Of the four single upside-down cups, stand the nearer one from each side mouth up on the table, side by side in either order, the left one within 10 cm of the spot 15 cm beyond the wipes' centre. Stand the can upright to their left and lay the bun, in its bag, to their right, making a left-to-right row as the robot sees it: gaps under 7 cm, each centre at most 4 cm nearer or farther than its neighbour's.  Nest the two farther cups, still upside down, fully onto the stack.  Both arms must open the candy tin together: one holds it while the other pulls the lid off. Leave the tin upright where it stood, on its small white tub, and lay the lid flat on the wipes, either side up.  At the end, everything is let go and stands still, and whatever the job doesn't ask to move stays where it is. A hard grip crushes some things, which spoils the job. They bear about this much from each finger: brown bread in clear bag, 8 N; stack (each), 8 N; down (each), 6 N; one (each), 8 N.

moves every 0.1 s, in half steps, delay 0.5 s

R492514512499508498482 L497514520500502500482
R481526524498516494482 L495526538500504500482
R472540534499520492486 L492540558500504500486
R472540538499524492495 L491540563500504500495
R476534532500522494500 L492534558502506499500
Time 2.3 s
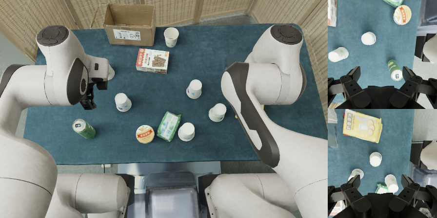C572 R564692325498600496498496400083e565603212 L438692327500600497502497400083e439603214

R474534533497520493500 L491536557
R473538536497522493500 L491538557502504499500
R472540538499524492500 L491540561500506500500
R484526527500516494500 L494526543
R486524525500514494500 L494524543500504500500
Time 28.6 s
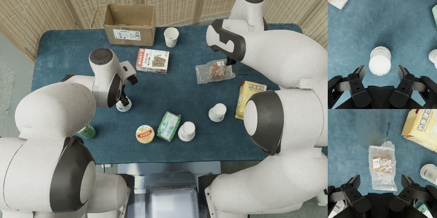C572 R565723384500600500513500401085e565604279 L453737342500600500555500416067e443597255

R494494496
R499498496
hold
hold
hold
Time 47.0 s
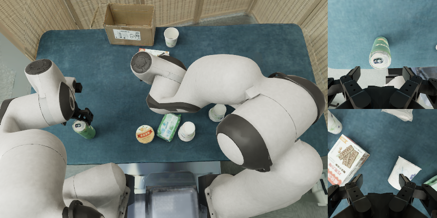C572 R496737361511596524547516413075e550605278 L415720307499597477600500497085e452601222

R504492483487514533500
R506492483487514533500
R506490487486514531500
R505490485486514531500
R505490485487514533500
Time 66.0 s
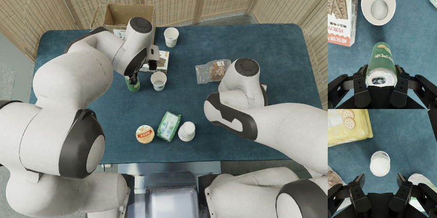C572 R559733330500600500455500411066e571597240 L465728363478598498508500400053e445601271

R506508498 L505498507
R502502499 L501496504
L499496503
L499494503
L499494503
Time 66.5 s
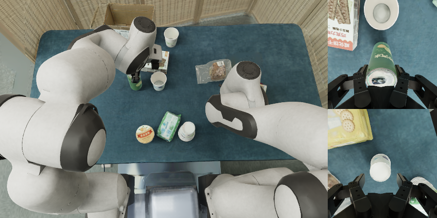C572 R561736329500600500455500411066e570597242 L467730365478597499505500400053e446602273

L499494503
hold
hold
hold
hold
hold
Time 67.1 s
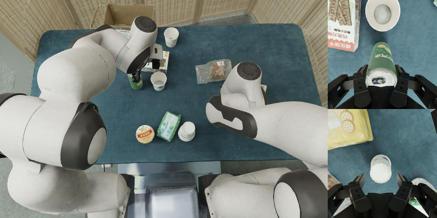C572 R561736329500600501455501411067e570597242 L467729365478597499505500400053e446602274

R502506499 L500506500
R502512499 L500512500
R501514502 L500514500
R501514502 L503516501
R501514502 L501516502
R501512502 L502514499
R501514502499502503491 L500514500
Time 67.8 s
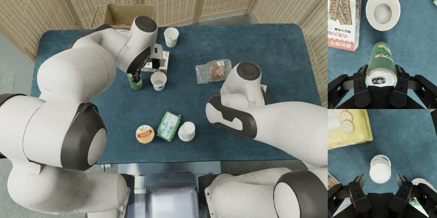C572 R561737329500600500455500411067e570597243 L467730365477597499505500400053e446602274

R501514502499502503491 L501514502
R499512503501500502494 L501514502
R500514504 L501514502
R499514503 L501510502
R501512502 L501506502
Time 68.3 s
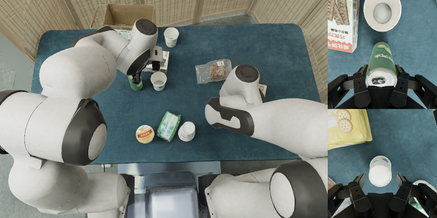C572 R561740329500600500454500411063e569597247 L467733365477597499505500400053e446603276

R499512503 L503504501
R499514503 L503504501
R498514501 L503504501
R501514502 L502504499500500500532
R501512502 L500504500500500500532
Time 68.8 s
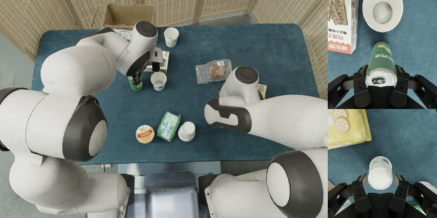C572 R561743329500600500454500411057e568597251 L467735365477597499505500400053e445603277

R501512502 L500504500500500500530
R498514501 L500500500500500500521
R499514503 L500498500500500500513
R501514502
R501514502
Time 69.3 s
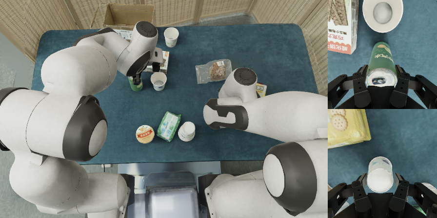C572 R561746329500600500454500411057e567597254 L468735365477597499505500400063e445603278

R501514502
R499512503
R501510502
R500500500
hold
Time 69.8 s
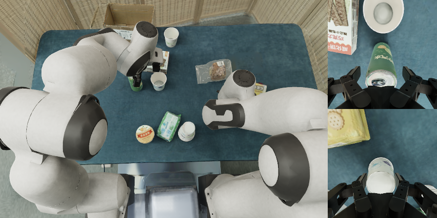C572 R561749329500600500454500411057e566598258 L467736365477597499505500400084e445603278

hold
hold
R500476500 L500476500
R500454500499502503500 L500452500
R500428500492508514500 L504418499500500496500
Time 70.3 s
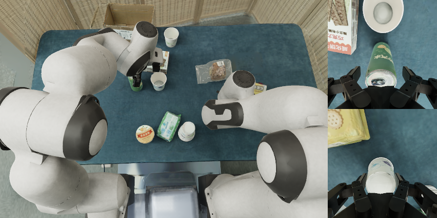C572 R561750329500600500454500411057e566598258 L467735365477597499505500400084e446603277

R501422497485512523500 L509404497500500494500
R496420501481514529500 L526418488501500478500
R494422502481516529500 L541436483500500466500
R486432503481516530500 L545460479500500460500
R483440506481516530500 L540464481502500461500
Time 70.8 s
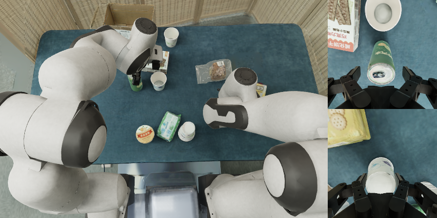C572 R561742329497600499452497412057e569597251 L468726365478598500505501400084e446601272

R473454514481514530500 L545464483502502461500
R466464519481514530500 L546462481502502461500
R460478524481516530500 L546462481502500461500
R456484525483516528500 L544462481502500461500
R453484528483516530500 L544464480501500461500
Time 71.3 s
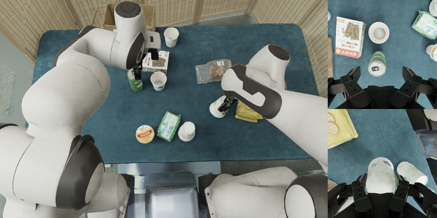C572 R559722329469594484443469424057e574597241 L477710362505600500506500400084e446598256

R453482528483516530500 L544462481501500461500
R457482527481516530500 L544462481502502461500
R457484527483516530500 L544460481503500463500
R455484527483518530500 L542462480503500463500
R457484529483518528500 L542462482501500463500
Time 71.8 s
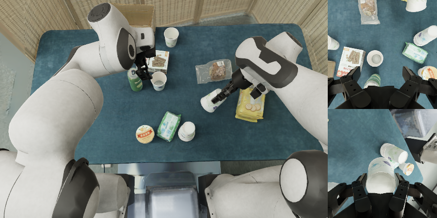C572 R549715333443579476445442440057e573597250 L489699357540592502506500400084e445597247

R457482527483516528500 L522480490501500478500
R455482529483516530500 L504496499
R457484529481518530500
R459484528481518530500
R457484529483518528500
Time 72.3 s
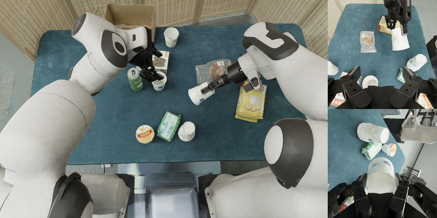C572 R537710339421556475455420460057e569599263 L501689352569572504506499400084e443597241

R455484529484518527500
R473492519491510516500
R480494516493510515500
R479488518491512516500
R475490518490512519500
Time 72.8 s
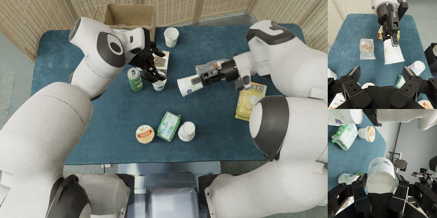C572 R526705345406529481474405481057e566602274 L501688352571571504506500400084e442597241

R483500511493506511500
R488498513495506508500
R490496514496506508500
R488496513495506508500
R486500509495506508500
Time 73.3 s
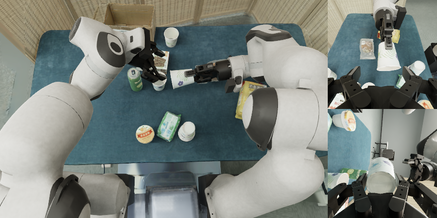C572 R518702349401512489489401493057e564604279 L501688352571571504506500400084e442597241

R489498511496508508500
R489496511496508508500
R493498509496504506500
R496502506
R500504506
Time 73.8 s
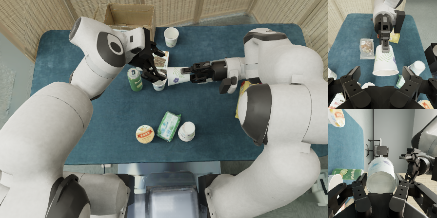C572 R515701351400504492496400498057e563606282 L501688352571571504506500400084e442597241

R502502506
R501502504
R500502504
R499502503
hold
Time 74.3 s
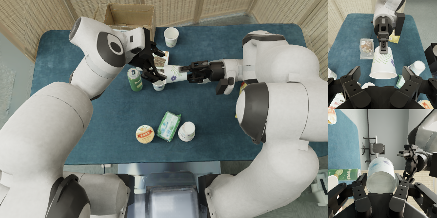C572 R514700351400500495499400501057e562606283 L501688352571571504506500400084e442597241

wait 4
L515514501
L530528500
L541540502
L541540502
L532530501
L530526500
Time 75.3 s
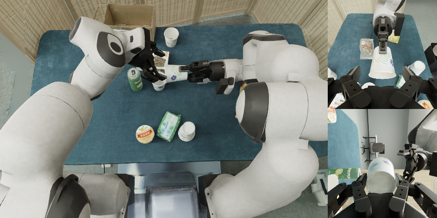C572 R514700352400500495500400501057e562607283 L503690352570571503505499400084e443597243

L522516501
L516514503
L508504504
hold
L500498500502500499481
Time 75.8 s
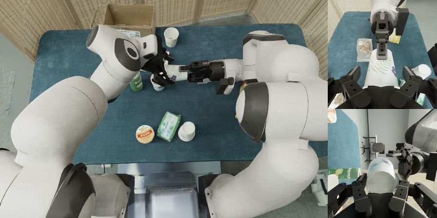C572 R514700352400500495500400501057e562607283 L511698352570571503505499400084e444597248

L499500498500500500481
L499500498500500500485
L499500498500500500494
hold
hold
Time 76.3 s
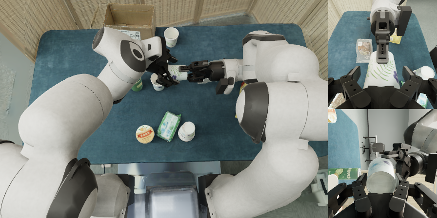C572 R514700352400500495500400501057e562607283 L513700352570571504505500400081e445597250

R509500501
R518500502
R526500501
R527500498
R533500498
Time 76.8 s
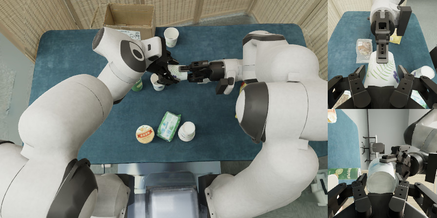C572 R514700352400500495500400501057e563607283 L513700352570571504506500400065e445597250

R546500502
R566496501502498499500
R570496498503496497500 L504498499
R554496497502496495500 L504498499
R551490488510490486527 L503504503503504507500
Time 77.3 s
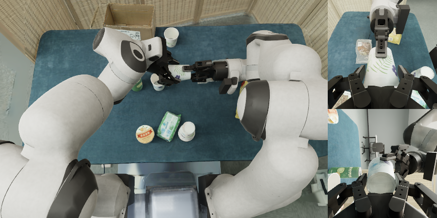C572 R520701353400501496499400501057e564607285 L513700352570571504506500400065e445597250

R550484479515484477527 L502510506505506513500
R552476479517482470524 L507516512510510522500
R545476477517484472515 L507522514512514527500
R536486476517482470506 L508524516514514531500
R537486478517482470500 L507522519514514531500
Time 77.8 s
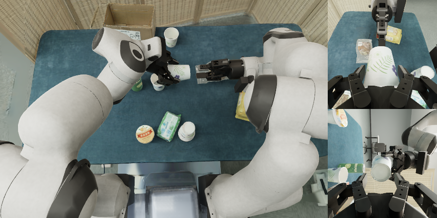C572 R533700352400506492495400496061e568607284 L513700352569572503504501400065e445597250

R541480478517482472500 L504524518514514531500
R540480476517484472500 L506524517512514532500
R540484476517484470500 L506524517514514533500
R538484477517484470500 L507522519514516533500
R538482475517484472500 L505522519514514533500
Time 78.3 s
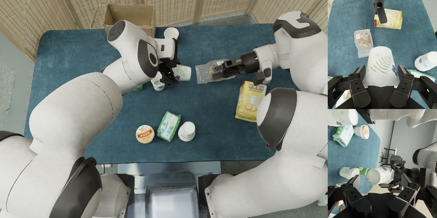C572 R545695348408534480471407477085e571602272 L514705355550586505490512401065e447597253

R538484477517484472500 L503524520514514531500
R538484477517484470500 L505524519516514530500
R538484477517484470500 L506524517514514531500
R540484476517484470500 L507522519514514533500
R542484476517484472500 L508522521514514533500
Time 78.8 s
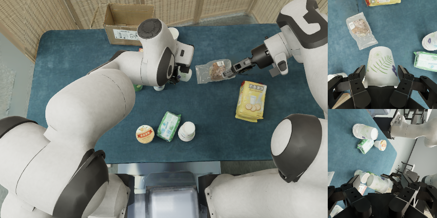C572 R555690343423559475454423457085e573598257 L516711358524596511471518406065e450598259

R541484478517484472500 L508520521516516532500
R541484478519484470500 L507522519516516532500
R540484476519484470500 L506522517514514531500
R540484476517484472500 L507522519514514531500
R543484478517484472500 L508520521516514530500
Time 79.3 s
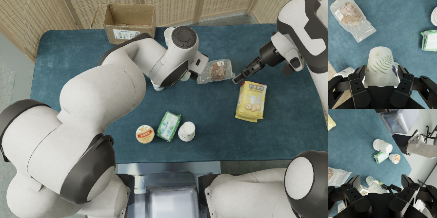C572 R566686338446581477445445437085e576597242 L517716362498597523452519415065e453601267

R544486480519484470500 L509520518516514532500
R541484478519484470500 L508522516516516532500
R540484476519484471500 L509522518516516532500
R542484480517486472500 L508534522515514529500
R538486482516488475500 L511542524512512526500
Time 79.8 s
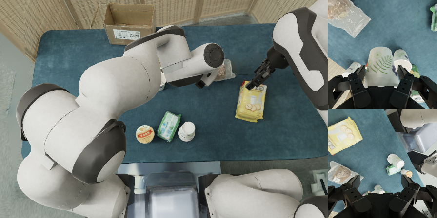C572 R576681334471595485445471421085e576600226 L518722366475589538434513426065e458605275

R523492487509492484500 L509534518508508516500
R511500494504498494500 L507526512505502507500
R506504498 L503518509
R504502500 L505524509
R504500499 L505526509
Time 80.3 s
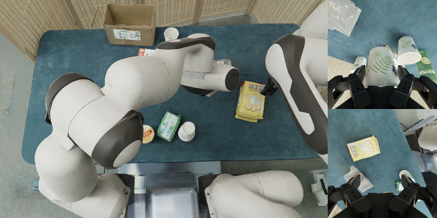C572 R586676329497600499454498411085e576604213 L520729371459574553422502437065e466610282

R504500499 L507518506
R504500499 L504514505501502502500
L504516505
L504518505
L505514507
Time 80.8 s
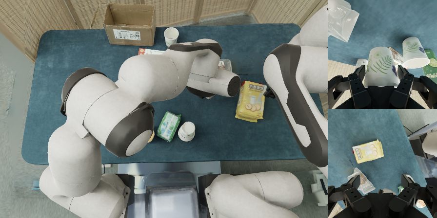C572 R587676329500600500454500411085e575605209 L521736373457571555422501438065e470615288

L503508503
L503504501
hold
hold
hold
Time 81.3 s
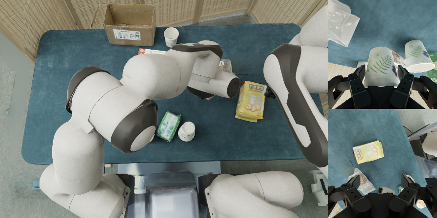C572 R587676329500600500454500411085e575605209 L521739374457571556421500438065e471617290

hold
L502520499
L502538499
L500550500
L501546502
L501534504
L503530501
L503524501
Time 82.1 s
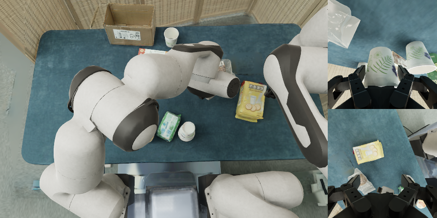C572 R587676328500600501454500411085e575605209 L521742374457571556421500438065e472619291

L503518501
L501506502
hold
L500500500500500500519
L500500500500500500519
